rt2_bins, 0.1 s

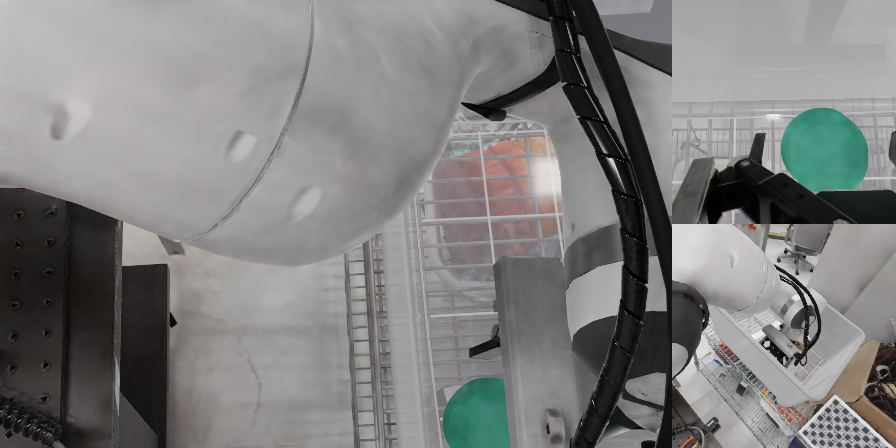R 619 -75 55, -49 -1 -87, -2 100 1, 88. Camera 506 -221 814, 1 37 -93, 100 -3 0

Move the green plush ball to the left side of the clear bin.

0 128 128 124 128 128 128 0
